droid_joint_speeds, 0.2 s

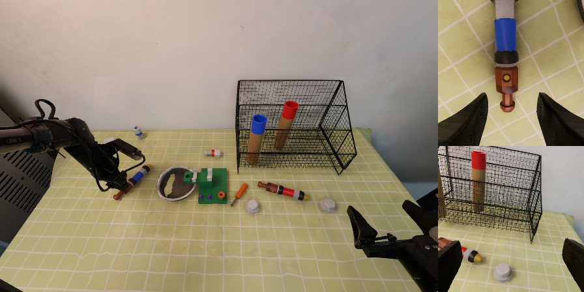R joints -2 -2 2 -9 15 -1, 184 -295 182, 97 0 -22, 4 -99 15, 100. L joints 10 104 -62 -9 51 47, 326 345 64, 5 -5 -100, -52 -86 2, 46. Camera 20 22 548, 69 2 -73, 1 -100 -2

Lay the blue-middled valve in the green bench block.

[0.00, 0.00, 0.00, 0.00, 0.00, 0.00, 0.00, 0.00, 0.02, -0.03, -0.01, 0.03, 0.01, 0.53]
